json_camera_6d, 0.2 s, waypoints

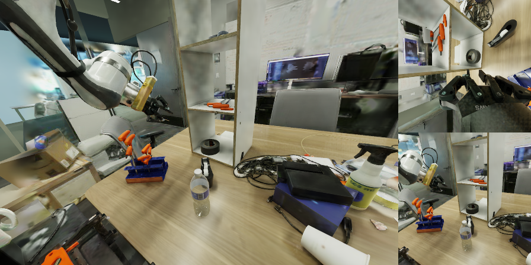R -150 -82 634, 70 36 62, -32 93 -18, 30. Camera 487, -8 -91 -41
{"arm": {"position": [-0.150, -0.082, 0.634], "rotation": [0.642, 0.071, -0.763, -0.316, 0.932, -0.180], "gripper": 0.030}}

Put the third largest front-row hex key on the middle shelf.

{"arm": {"position": [-0.194, -0.067, 0.615], "rotation": [0.692, -0.112, -0.713, -0.170, 0.935, -0.312], "gripper": 0.030}}
